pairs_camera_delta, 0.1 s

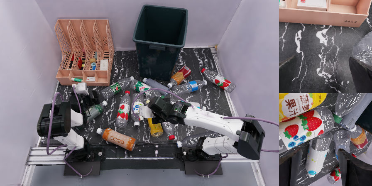R 126 82 898, -19 -3 98, -12 -99 -5, 59. L -302 13 1051, 5 -65 76, 99 -5 -11, 89. Camera 954, -2 -51 -86

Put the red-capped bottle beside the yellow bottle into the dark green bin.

R: position x=+4 y=+17 z=-18 rotation rx=-0.5 ry=+3.2 rz=-13.3 grip=-1 | L: position x=+0 y=+0 z=+0
